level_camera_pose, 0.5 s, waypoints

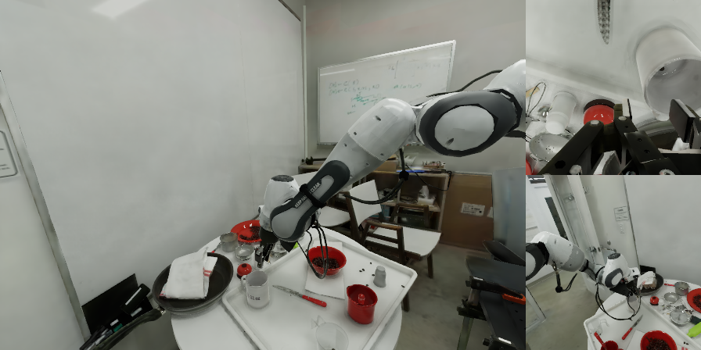R -29 504 670, -24 96 14, -50 0 -87, 38. Camera 649, -1 25 97, 100 6 0
R493626418476596514450500413038

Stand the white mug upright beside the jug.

R491641418477596514448500415038
